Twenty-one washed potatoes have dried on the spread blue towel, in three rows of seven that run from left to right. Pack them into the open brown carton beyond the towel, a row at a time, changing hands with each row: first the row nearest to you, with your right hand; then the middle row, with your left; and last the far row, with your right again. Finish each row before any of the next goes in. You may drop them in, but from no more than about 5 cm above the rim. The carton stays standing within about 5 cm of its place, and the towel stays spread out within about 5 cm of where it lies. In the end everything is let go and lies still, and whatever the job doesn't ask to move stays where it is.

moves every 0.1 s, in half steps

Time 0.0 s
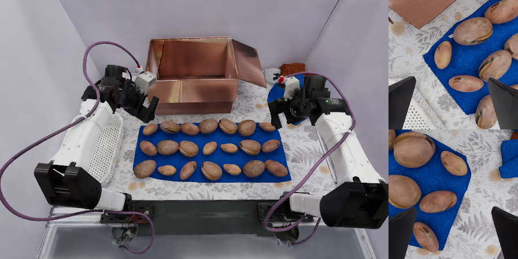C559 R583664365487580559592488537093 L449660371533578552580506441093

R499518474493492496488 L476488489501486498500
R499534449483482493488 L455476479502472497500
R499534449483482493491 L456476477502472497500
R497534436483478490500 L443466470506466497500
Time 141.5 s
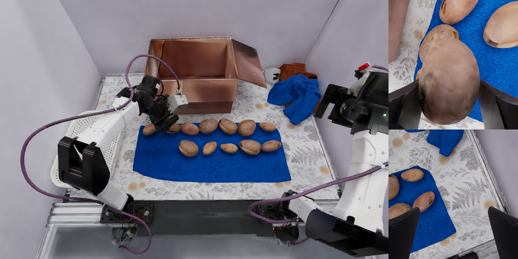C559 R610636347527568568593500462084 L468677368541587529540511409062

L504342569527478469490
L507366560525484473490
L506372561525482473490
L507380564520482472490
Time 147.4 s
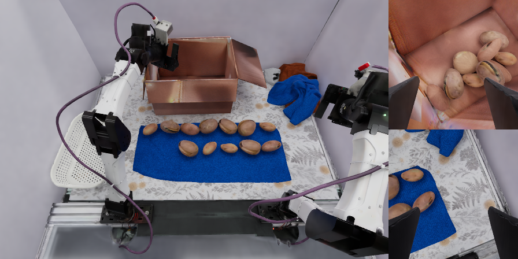C559 R610636347527568568593500462084 L471644425542551575587502450085

L512478447498518511509
L515472433497522512506
L523462412500530516500
L528460399499536518500
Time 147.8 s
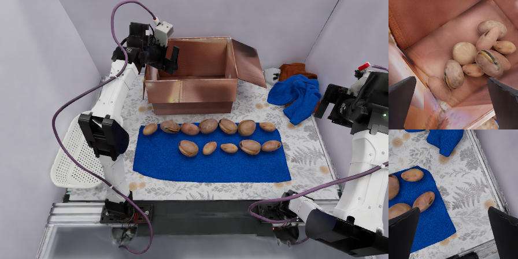C559 R610636347527568568593500462084 L470642418543555571583507445092

L533470399499538518500
L535490395494542522500
L533514394492544526500
L526524411490538522500
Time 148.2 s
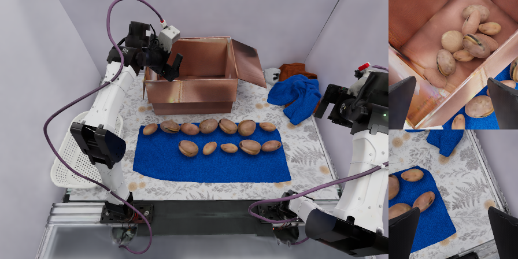C559 R610636347527568568593500462084 L474637407548559565573514434092

L526534411489540524500
L526534411491542525500
L523532423493536521500
L525538420492540523500
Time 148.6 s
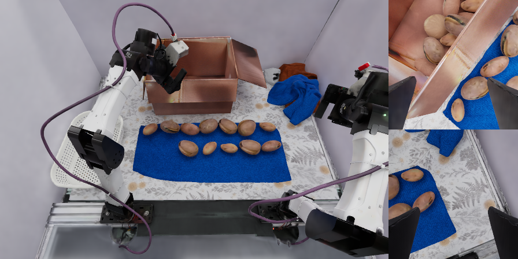C559 R610636347527568568593500462084 L478643394550569553558519421092

L523542419491542525500
L518538432491534520500
L520548429490538522500
L520556429489540524500
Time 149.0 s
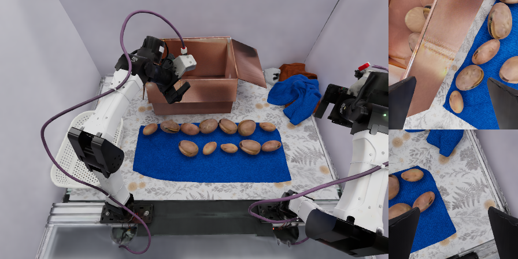C559 R610636347527568568593500462084 L480649386549576542543521412092

L514546439491534520500
L515552437490536522500
L513558438491538525500
L509550445491532520500
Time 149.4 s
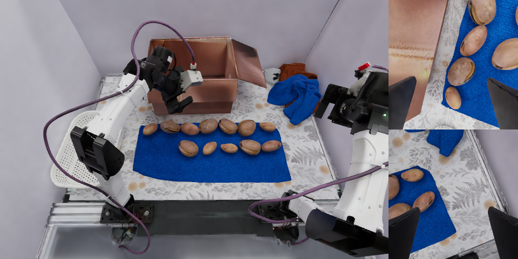C559 R610636347527568568593500462084 L483657378547583530526520405092

L508558442489534524500
L507562439491536525500
L505554447490530522500
L505562443489534524500
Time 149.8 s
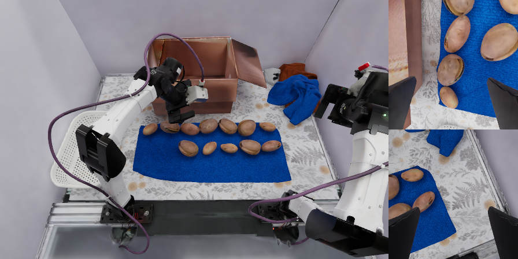C559 R610636347527568568593500462084 L486665371542588520509518402092

L504562445491538525500
L500560452490532522500
L500568447488534525500
L503572446487536527500
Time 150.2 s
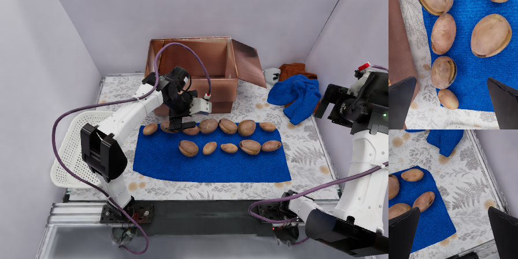C559 R610636347527568568593500462084 L487672365537592512493516401092

L500566452486530524500
L498574451485532526500
L495576456485530526500
L495582456482530527500
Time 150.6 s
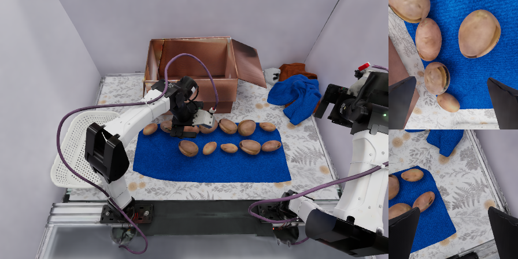C559 R610636347527568568593500462084 L488678360529596505477512403092

L492570466484524523500
L494560467485522519500
L491554467486520517500
L490552469486518517500
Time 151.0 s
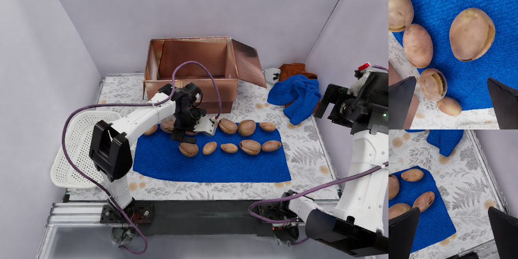C559 R610636347527568568593500462084 L489684358524597501468508406092

L492552470486516517500
L492550470486514517500
L490548469487514515500
L490546469487514515500
